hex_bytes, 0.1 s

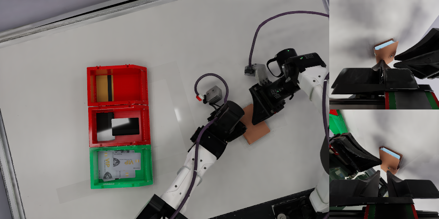R 280 1107 92, -57 73 -38, 62 68 38, 20. L 241 1129 68, 50 80 32, 67 -59 44, 0. Camera 1162, 0 99 11, 100 0 0

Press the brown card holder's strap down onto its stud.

7FD7FF8028027F8803C41800800800800800800FFF
